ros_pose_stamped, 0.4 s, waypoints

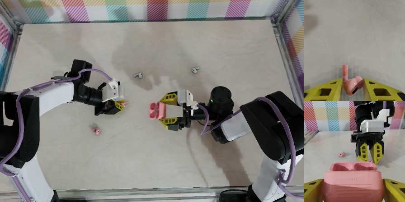R 287 -39 104, 8 99 -7, 100 -9 -1, 60. L 350 107 29, 3 -75 -67, -100 -7 3, 22. Camera -6 2 812, 42 -1 -91, -3 -100 -1
right_pose: {position: {x: 0.2872, y: -0.0390, z: 0.1041}, orientation: {x: -0.541, y: -0.493, z: -0.500, w: 0.463}}
right_gripper: {position: 0.0602}
left_pose: {position: {x: 0.3501, y: 0.1070, z: 0.0293}, orientation: {x: 0.671, y: -0.619, z: 0.288, w: 0.291}}
left_gripper: {position: 0.0217}

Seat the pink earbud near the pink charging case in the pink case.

right_pose: {position: {x: 0.2873, y: -0.0392, z: 0.1039}, orientation: {x: -0.541, y: -0.494, z: -0.500, w: 0.462}}
right_gripper: {position: 0.0196}
left_pose: {position: {x: 0.3017, y: 0.0342, z: 0.1568}, orientation: {x: 0.679, y: -0.678, z: 0.197, w: 0.199}}
left_gripper: {position: 0.0148}
